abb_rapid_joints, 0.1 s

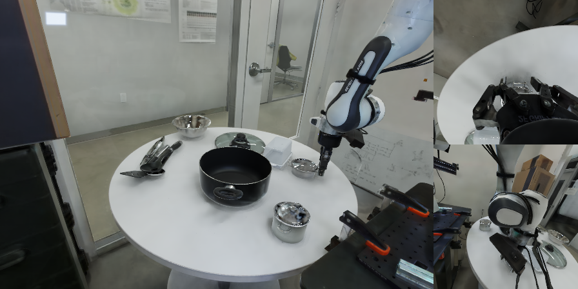R joints -36 43 6 -128 -23 170 -38, 452 -211 31, 0 1 -100, -52 85 1, 63. Camera 36 571 519, 74 -51 -44, -56 -83 3
MoveAbsJ [-35.7,42.9,6.5,-128.3,-23.4,170.4,-38.5], vmax, fine, tool0;
g_MoveTo 63.3;

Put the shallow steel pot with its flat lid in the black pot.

MoveAbsJ [-35.1,42.4,5.9,-129.0,-23.6,171.1,-38.0], vmax, fine, tool0;
g_MoveTo 22.7;
